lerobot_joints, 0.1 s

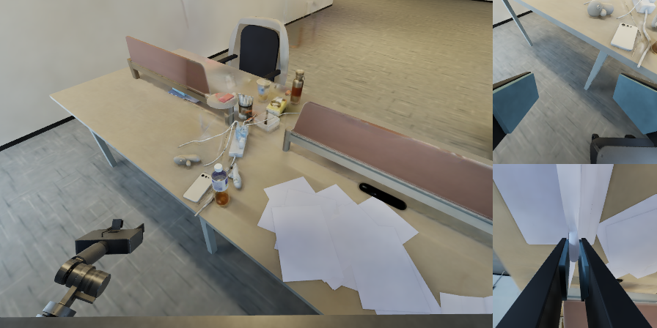R joints 45 -41 99 116 32 -58 45, 151 -661 195, 24 -10 -97, 43 90 1, 8. L joints -79 -91 106 -99 21 43 -25, 480 402 112, 74 1 -67, 2 -100 1, 82. Torso joints 119. Base. Camera 71 3 846, 70 -1 -71, -1 -100 1
{"right_j1.pos": 44.6, "right_j2.pos": -40.8, "right_j3.pos": 98.9, "right_j4.pos": 115.8, "right_j5.pos": 31.9, "right_j6.pos": -57.6, "right_j7.pos": 45.4, "right_grip.pos": 10, "left_j1.pos": -78.9, "left_j2.pos": -91.0, "left_j3.pos": 105.6, "left_j4.pos": -99.1, "left_j5.pos": 21.3, "left_j6.pos": 42.9, "left_j7.pos": -24.6, "left_grip.pos": 100, "t1.pos": 119.1, "forward.pos": 0.0, "left.pos": 0.0, "turn_left.pos": 0.0}

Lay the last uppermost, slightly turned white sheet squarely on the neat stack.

{"right_j1.pos": 42.6, "right_j2.pos": -40.6, "right_j3.pos": 100.7, "right_j4.pos": 115.9, "right_j5.pos": 32.5, "right_j6.pos": -57.2, "right_j7.pos": 44.6, "right_grip.pos": 0, "left_j1.pos": -78.9, "left_j2.pos": -91.0, "left_j3.pos": 105.6, "left_j4.pos": -99.1, "left_j5.pos": 21.3, "left_j6.pos": 42.9, "left_j7.pos": -24.6, "left_grip.pos": 100, "t1.pos": 119.1, "forward.pos": 0.0, "left.pos": 0.0, "turn_left.pos": -0.1}
